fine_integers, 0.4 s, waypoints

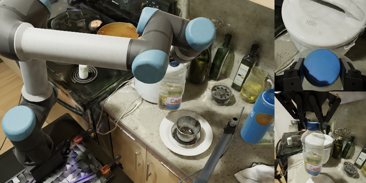R 501 -309 328, 37 45 -81, 77 -64 -1, 41. Camera -101 -677 925, 49 45 -74, 68 -74 0
50095,-30857,32770,-25015,-11654,-8050,4143

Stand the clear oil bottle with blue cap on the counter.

41849,-24856,26770,-25057,-11757,-7904,302
